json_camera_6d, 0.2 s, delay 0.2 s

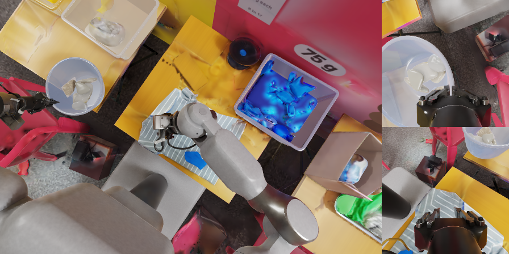R -129 5 874, -47 8 88, -6 -100 6, 32. L -547 -100 920, 21 -12 97, -75 61 24, 4. Camera 972, 0 -6 -100
{"right": {"position": [-0.129, 0.005, 0.874], "rotation": [-0.880, 0.023, -0.474, -0.059, -0.996, 0.063], "gripper": 0.032}, "left": {"position": [-0.547, -0.100, 0.920], "rotation": [0.624, 0.780, -0.042, -0.752, 0.614, 0.240], "gripper": 0.004}}

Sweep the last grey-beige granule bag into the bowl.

{"right": {"position": [-0.129, 0.005, 0.874], "rotation": [-0.880, 0.022, -0.474, -0.060, -0.996, 0.064], "gripper": 0.032}, "left": {"position": [-0.545, -0.138, 0.938], "rotation": [0.642, 0.766, -0.032, -0.738, 0.629, 0.244], "gripper": 0.000}}
